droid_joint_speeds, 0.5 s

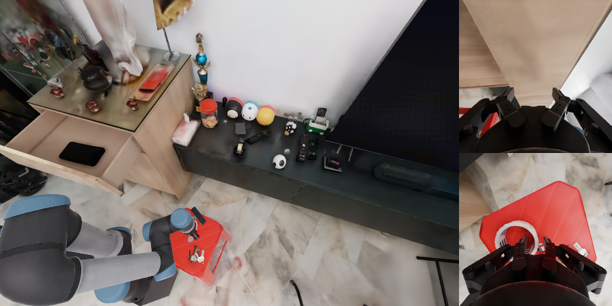R joints -232 -88 149 -151 -90 -23, 291 -410 32, -1 0 -100, -50 -87 1, 38. L joints -162 -135 146 -18 -218 87, 255 266 346, 82 -57 7, -9 0 100, 85. Camera 174 -657 1122, 50 17 -85, 32 -95 0

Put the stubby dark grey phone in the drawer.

[0.01, -0.34, -0.13, 0.46, 0.00, 0.01, 0.53, 0.00, 0.00, 0.00, 0.00, 0.00, 0.00, 0.00]
